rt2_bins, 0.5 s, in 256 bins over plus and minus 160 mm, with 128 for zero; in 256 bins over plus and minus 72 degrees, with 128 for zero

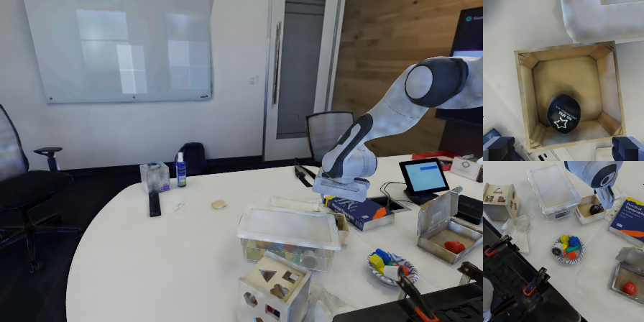R 668 -50 126, 3 4 -100, 58 81 5, 76. Camera -147 603 660, 89 -28 -35, -29 -96 2

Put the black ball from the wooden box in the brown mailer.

0 125 131 122 128 128 131 2
